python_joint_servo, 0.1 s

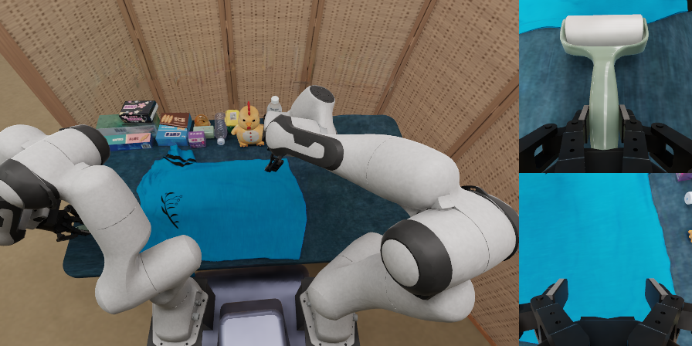R joints 39 -25 -20 -150 17 136 -119, 392 -50 267, 4 37 -93, 99 -11 0, 77. L joints 30 30 38 -121 -36 107 131, 227 618 57, 8 -58 -81, -99 -11 -2, 27. Camera -186 -17 1094, 53 0 -85, 1 -100 0
right.servo_j([0.682, -0.429, -0.341, -2.617, 0.291, 2.368, -2.080])
right.gripper.move(0.077)
left.servo_j([0.528, 0.528, 0.656, -2.119, -0.627, 1.868, 2.294])
left.gripper.move(0.027)

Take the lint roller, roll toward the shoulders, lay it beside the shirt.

left.servo_j([0.577, 0.615, 0.646, -1.972, -0.601, 1.762, 2.295])
left.gripper.move(0.000)
